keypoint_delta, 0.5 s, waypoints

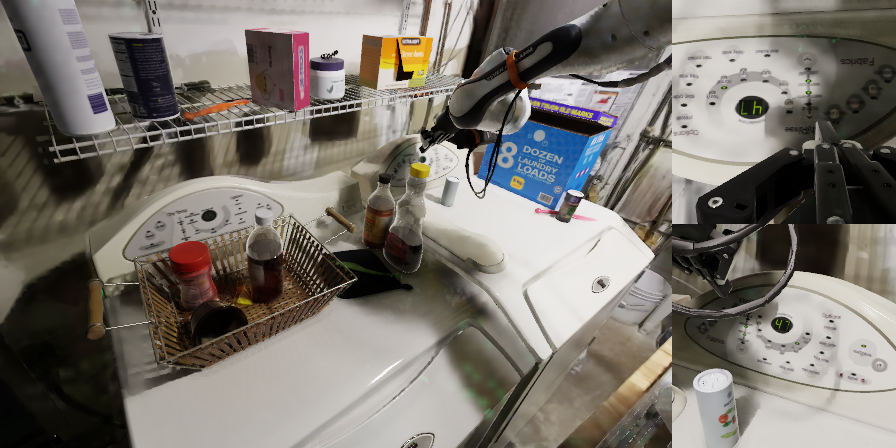R 284 337 952, -31 81 49, -85 0 -53, 0. Camera 501, 3 55 84, 100 -5 0

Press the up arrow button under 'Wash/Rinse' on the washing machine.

R485542529500499500500499500
